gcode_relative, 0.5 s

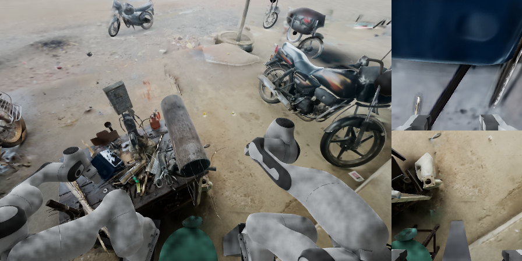R 331 -315 307, -1 1 -100, -1 -100 -1, 78. L 264 706 56, -16 5 -99, -45 -89 2, 41. Camera -109 10 1072, 62 3 -78, 5 -100 0

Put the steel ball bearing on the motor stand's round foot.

T2 G91 G1 X-33.9 Y-63.9 Z-14.1 A2.4 B2.9 C7.2 S42.0
